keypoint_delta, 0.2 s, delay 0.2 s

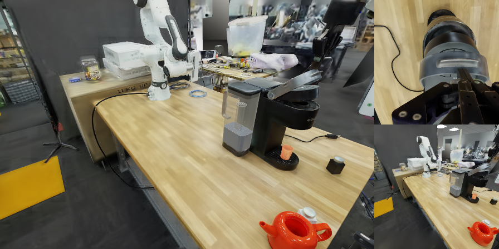R 402 129 587, -10 99 11, -83 -2 -55, 0. Camera 536, -1 50 87, 100 2 0

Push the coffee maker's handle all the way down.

R529564455497499506504499512
